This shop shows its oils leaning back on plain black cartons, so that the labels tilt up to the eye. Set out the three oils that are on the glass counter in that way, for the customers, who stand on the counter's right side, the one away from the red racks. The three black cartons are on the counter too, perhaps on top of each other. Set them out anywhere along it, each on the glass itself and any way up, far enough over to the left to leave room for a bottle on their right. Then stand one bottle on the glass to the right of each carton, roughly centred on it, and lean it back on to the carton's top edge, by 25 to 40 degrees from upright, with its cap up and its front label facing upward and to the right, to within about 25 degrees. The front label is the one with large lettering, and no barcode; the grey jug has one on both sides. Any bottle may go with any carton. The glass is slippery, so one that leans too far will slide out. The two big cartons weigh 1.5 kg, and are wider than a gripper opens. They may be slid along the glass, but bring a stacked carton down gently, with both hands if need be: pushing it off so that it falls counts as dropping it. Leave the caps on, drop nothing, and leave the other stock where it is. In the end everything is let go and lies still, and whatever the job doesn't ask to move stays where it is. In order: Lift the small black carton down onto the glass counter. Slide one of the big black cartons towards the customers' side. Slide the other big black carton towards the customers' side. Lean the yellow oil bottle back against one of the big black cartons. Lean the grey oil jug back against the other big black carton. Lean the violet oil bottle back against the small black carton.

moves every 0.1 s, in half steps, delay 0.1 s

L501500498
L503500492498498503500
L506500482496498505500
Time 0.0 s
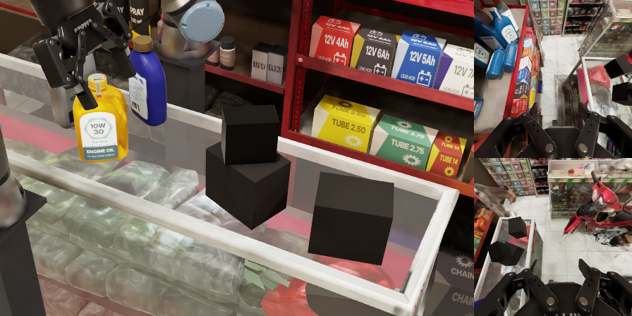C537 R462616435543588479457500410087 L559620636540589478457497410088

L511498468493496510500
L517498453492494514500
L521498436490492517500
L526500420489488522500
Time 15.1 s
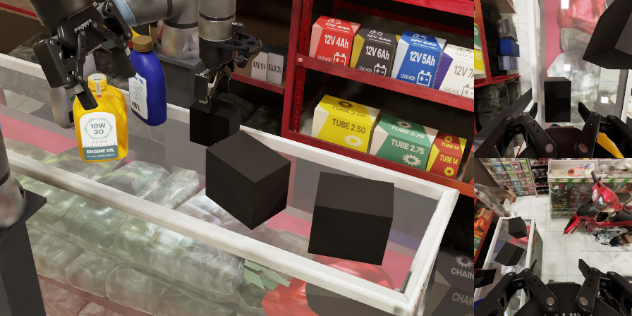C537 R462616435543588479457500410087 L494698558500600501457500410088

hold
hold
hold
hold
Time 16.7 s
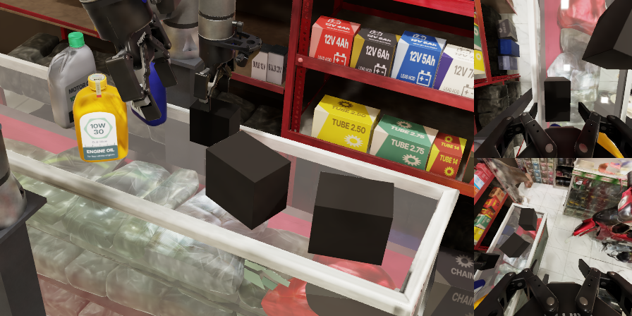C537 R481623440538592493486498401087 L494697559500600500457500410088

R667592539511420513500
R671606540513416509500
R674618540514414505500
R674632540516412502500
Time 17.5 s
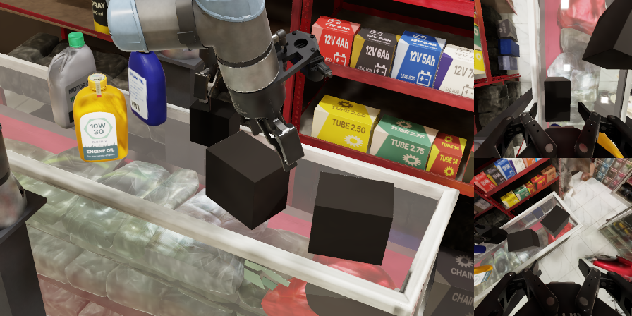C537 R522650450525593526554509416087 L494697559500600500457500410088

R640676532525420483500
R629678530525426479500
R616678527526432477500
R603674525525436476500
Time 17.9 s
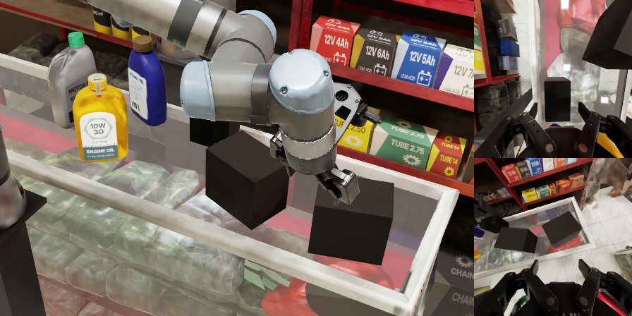C537 R539671454519588543579512440087 L494697559500600500457500410088

R590668523523442475500
R575658520523448475500
R563646519520456475500
R551630515519462477500
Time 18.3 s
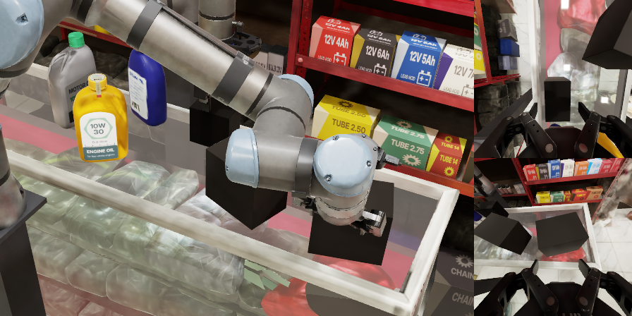C537 R551693457515580558594508465087 L494697559500600500457500410088

R541610512517470480500
R530588510515476483500
R521564505509484487500
R513542502506490492500
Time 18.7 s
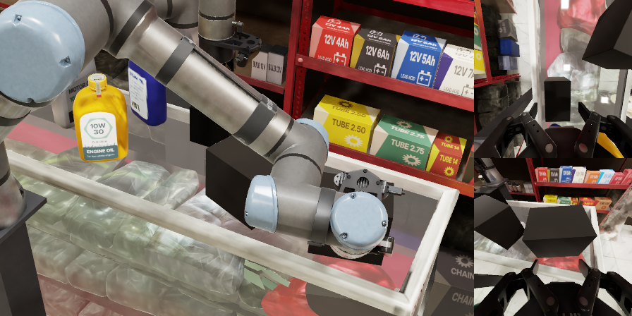C537 R556705459513576564597503477087 L494697559500600501457500410088

R507524500504494495500
R504514501
R503506500
R501504498
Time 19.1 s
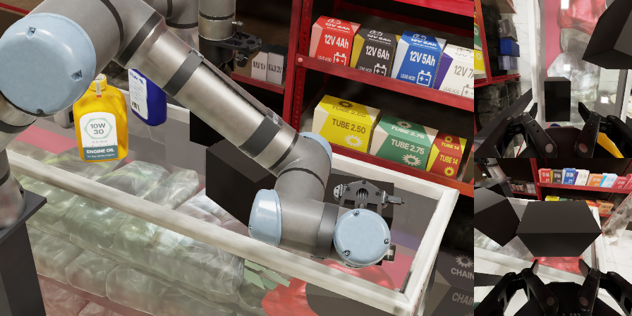C537 R557708459513574566598500480087 L494697559500600501457500410088

hold
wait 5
R502498511 L498494499
R505496521 L497488500
R506496532 L497482500
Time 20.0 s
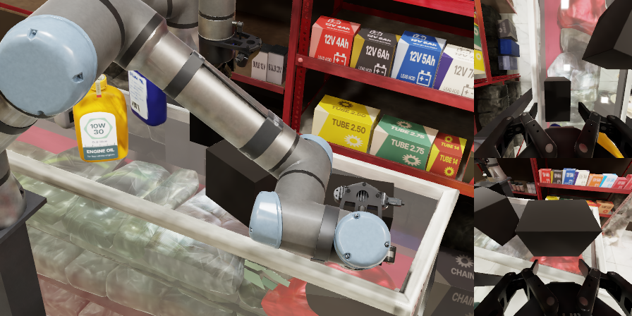C537 R557709459513574566598500480087 L494697559500600501457500410088

R508496540 L496478502
R510494544 L496474502
R510494547500502500500 L494474501
R510494547500506500500 L494472501
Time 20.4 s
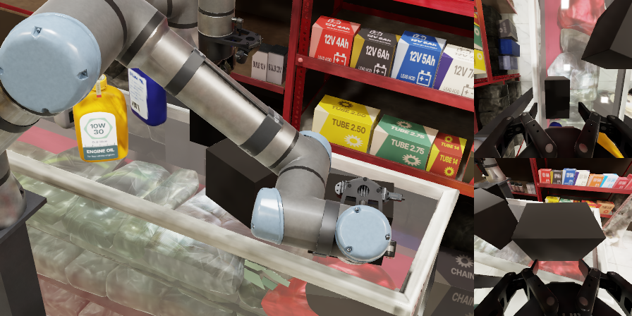C537 R558709463513574566598501480087 L493695559500600501457500410088

R510494547500508500500 L494472501
R510494547498508499500 L494472501
R509494549498508499500 L496472502
R509496549498510499500 L496474502
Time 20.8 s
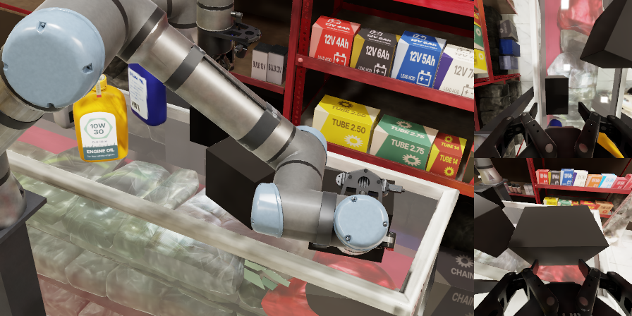C537 R559709468515574566597501477087 L493692559500600501457500410088

R510496547500510500500 L496474502
R510496547500510500500 L496474502
R510496547500510500500 L494472501
R510496547501510498500 L494472501
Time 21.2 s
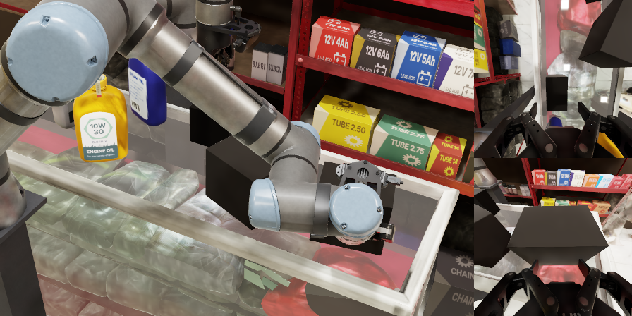C537 R560709473517574565596501473087 L492689559500600501457500410088

R512496548501510498500 L494472501
R512496548500510497500 L493472503
R513494547498510499500 L495472504
R513494547498510499500 L495472504
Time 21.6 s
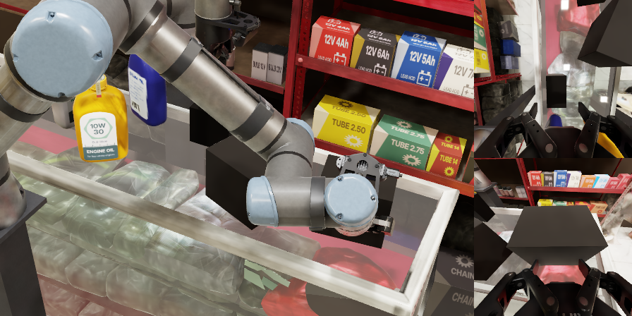C537 R561709479520574564595501469087 L492686559500600501457500410088

R513494547500510500500 L496472502
R513496547500510500500 L496474502
R513496547500510500500 L494474501
R513496547500510500500 L494474501
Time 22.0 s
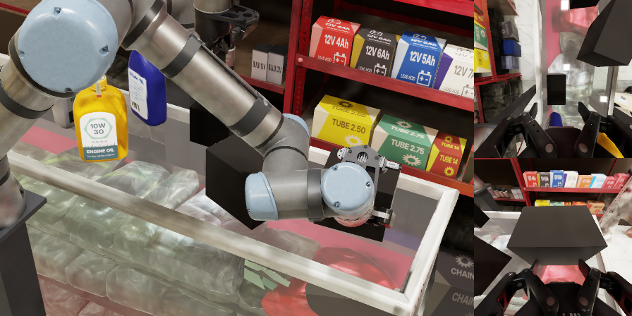C537 R563709484523574563594501465087 L491683560500600501457500410088

R515496548500510500500 L494472501
R515494548501510498500 L494472501
R514494545500510497500 L496472502
R511496535500506497500 L496478502
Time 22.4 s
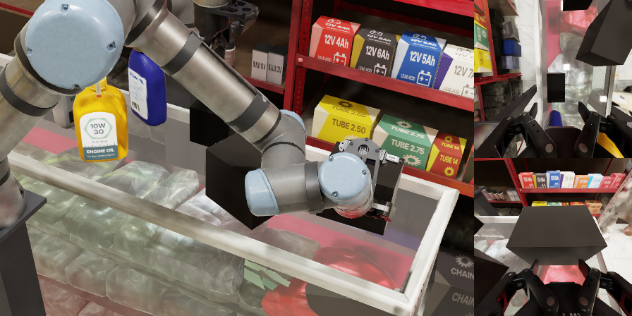C537 R565709489526574562592501461087 L491680560500600501457500410088

R511496533498506499500 L496480502
R511496533 L496482502
R510496530500504500500 L496482502
R510496530 L496482502
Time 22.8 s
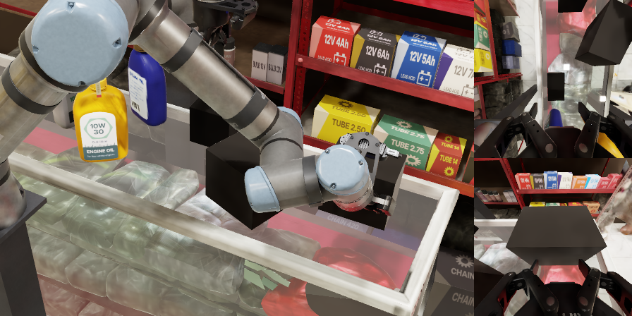C537 R566709493528574561591500458087 L490677560500600501457500410088

R510496527 L497484500
R510498527 L497484500
R510500524500502500500 L497486500
R510500524 L497486500
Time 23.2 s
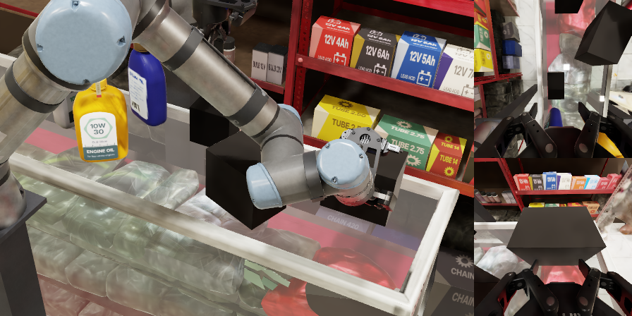C537 R567708496528574561590501457087 L490675560500600501457500410088

R509500521 L497488500
R508500520 L497488500
R507498517 L497490500
R507498517 L497490500
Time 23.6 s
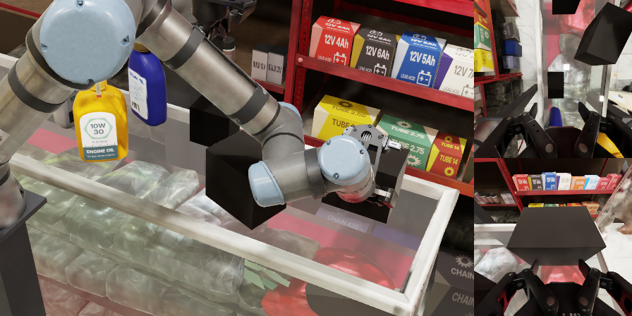C537 R568708498529574560590501456087 L490674560500600501457500410088

R507498515 L497490500
R505498514 L499492502
R505500514 L499492502
R506500512 L499494502
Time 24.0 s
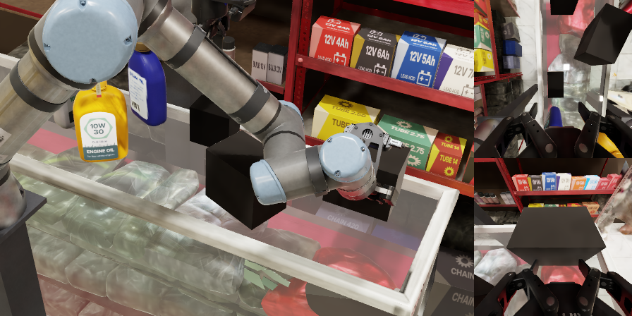C537 R569708499529574560590501456087 L490673560500600501457500410088

R506500512 L499494502
R505500511 L500494500
R505498511 L498494499
R503498512 L498494499
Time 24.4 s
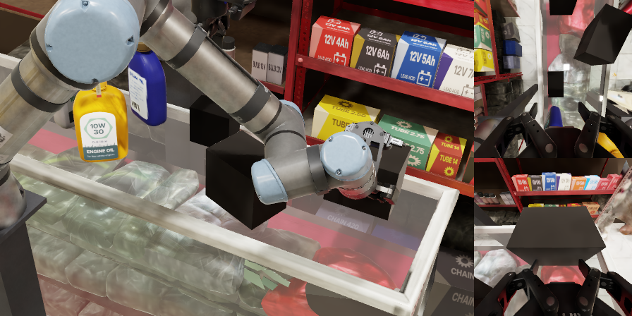C537 R569708500529574560590501456087 L490673561500600501457500410088

R503498512 L498494499
R503498512 L497494500
R505498511 L499494502
R505500511 L499492502
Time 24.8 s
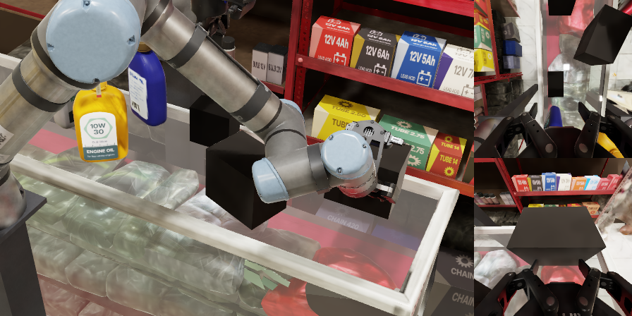C537 R570708501529574560590501456087 L489672560500600501457500410088

R505500511 L499494502
R503500510 L500494500
R504500508 L500496500
R503500507
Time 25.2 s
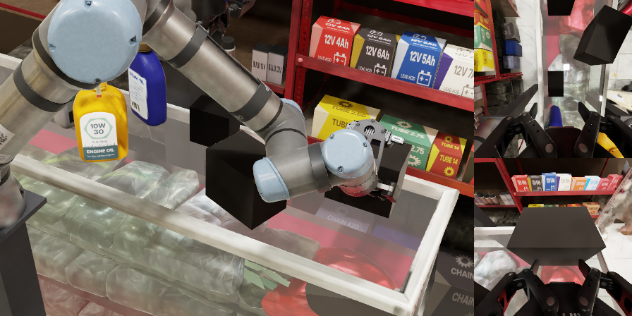C537 R570708502529574560590501456087 L489671561500600501457500410088

R501498506
R501498506
R500498503
R500498503
hold
